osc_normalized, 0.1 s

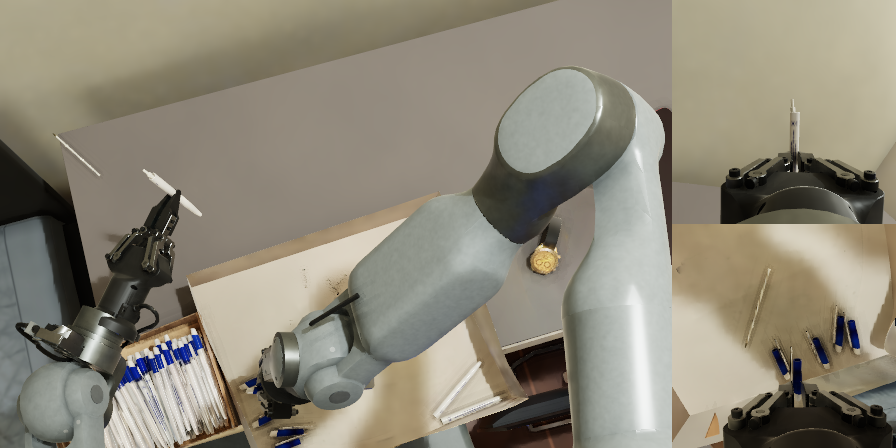R 266 48 71, 8 31 -95, -97 26 0, 11. L 520 73 222, 76 -65 -5, -54 -67 50, 9. Camera 152 -24 1248, 25 -8 -96, -32 -95 0

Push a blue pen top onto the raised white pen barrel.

[0.051, -0.003, 0.130, 0.067, -0.030, -0.034, 1.00, 0.000, 0.000, 0.000, 0.000, 0.000, 0.000, 1.00]
